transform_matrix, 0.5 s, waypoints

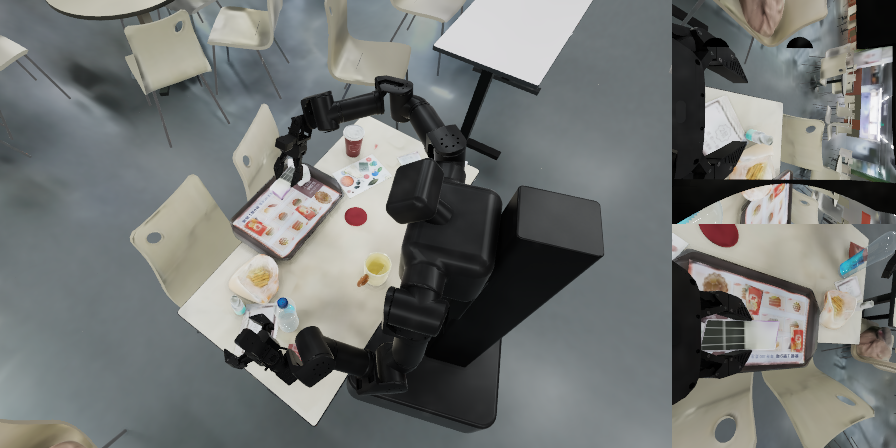R 550 -260 105, 14 44 -89, 97 -24 4, 57. L 480 336 114, 78 -24 -59, -27 -96 2, 108. Camera 92 585 1312, 15 -50 -85, -96 -29 0
right matrix: 0.201 0.969 0.143 0.550 0.864 -0.245 0.441 -0.260 0.462 0.035 -0.886 0.105; gripper: 0.057
left matrix: 0.569 -0.273 0.776 0.480 -0.140 -0.962 -0.235 0.336 0.811 0.025 -0.585 0.114; gripper: 0.108

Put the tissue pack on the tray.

right matrix: 0.268 0.953 0.142 0.570 0.848 -0.303 0.436 -0.244 0.458 0.003 -0.889 0.114; gripper: 0.047
